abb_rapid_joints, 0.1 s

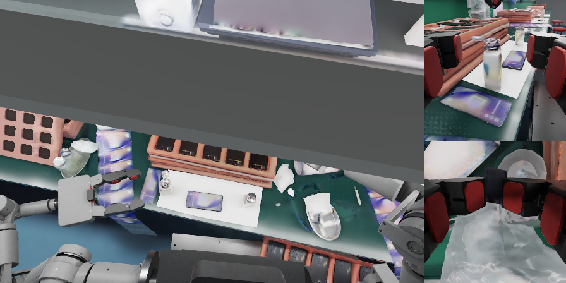R joints 46 103 -52 -76 -48 -60 87, 560 -324 180, 37 -22 -90, 47 88 -2, 3. L joints -60 -46 56 -87 -132 97 98, 306 353 146, 32 -94 -13, -95 -31 -6, 106. Camera 79 54 1171, 41 2 -91, 9 -100 2
T_ROB_R: MoveAbsJ [46.4,103.3,-52.5,-76.2,-48.0,-59.6,86.7], vmax, fine, tool0;
T_ROB_R: g_MoveTo 2.8;
T_ROB_L: MoveAbsJ [-60.4,-46.3,56.1,-86.8,-132.5,96.6,97.8], vmax, fine, tool0;
T_ROB_L: g_MoveTo 106.0;

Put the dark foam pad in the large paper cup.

T_ROB_R: MoveAbsJ [44.8,105.1,-52.9,-73.4,-48.4,-60.3,88.0], vmax, fine, tool0;
T_ROB_R: g_MoveTo 0.0;
T_ROB_L: MoveAbsJ [-60.9,-46.4,56.8,-85.8,-132.2,96.9,98.5], vmax, fine, tool0;
T_ROB_L: g_MoveTo 105.6;
